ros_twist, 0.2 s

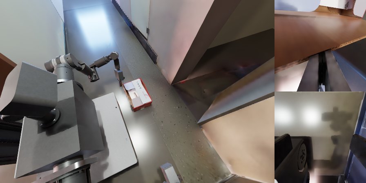R 341 -400 359, 0 0 -100, -1 -100 0, 86. L 303 391 209, -13 -53 -84, 10 -84 52, 0. Camera 245 -207 1072, 19 46 -87, 92 -39 -1

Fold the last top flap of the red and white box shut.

right_twist: {linear: {x: 0.000, y: 0.000, z: 0.000}, angular: {x: 0.00, y: 0.00, z: 0.00}}
right_gripper: {position: 0.086}
left_twist: {linear: {x: 0.055, y: 0.000, z: 0.024}, angular: {x: 0.00, y: 0.00, z: 0.00}}
left_gripper: {position: 0.000}
